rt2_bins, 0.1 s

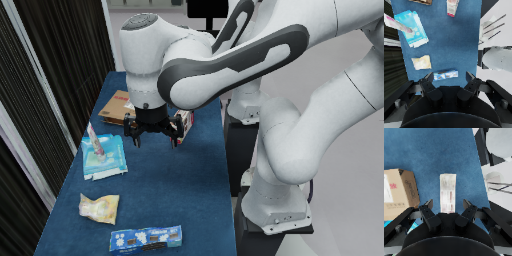R 277 -127 126, 0 0 -100, -93 37 0, 81. L 330 240 310, 0 0 -100, -100 4 0, 85. Camera 236 740 847, 0 -72 -69, -100 0 0

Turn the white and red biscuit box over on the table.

0 128 127 119 128 129 127 45 128 128 128 128 128 128 0
